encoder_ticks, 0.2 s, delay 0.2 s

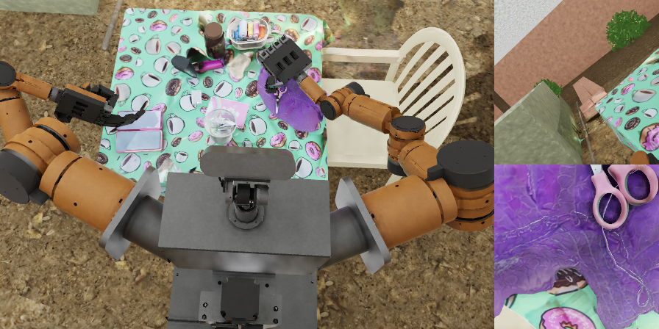R joints 147 -86 10 26 -97 -33 -23, 607 -55 39, 13 8 -99, -99 -9 -13, 21, tips -96 -81 141, -85 -99 144, -60 -114 140, -37 -90 43, -19 -109 35. L joints -70 -55 -154 95 -110 -125 -16, 431 509 146, 94 0 -35, 1 -100 3, 151, tips -94 46 167, -183 207 115, -160 232 110, -37 91 42, -19 109 34. Camera -300 -7 1375, 37 1 -93, 6 -100 1
3718,1067,2159,2339,948,1677,1781,21,-96,-81,141,-85,-99,144,-60,-114,140,-37,-90,43,-19,-109,35,1251,1427,291,3125,799,624,1861,151,-94,46,167,-183,207,115,-160,232,110,-37,91,42,-19,109,34

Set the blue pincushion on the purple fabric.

3612,1174,2270,2673,1001,1713,1504,24,-96,-81,142,-87,-103,146,-63,-118,142,-37,-90,43,-19,-109,35,1251,1427,291,3125,799,624,1861,151,-94,46,167,-183,207,115,-159,231,111,-37,91,42,-19,109,34
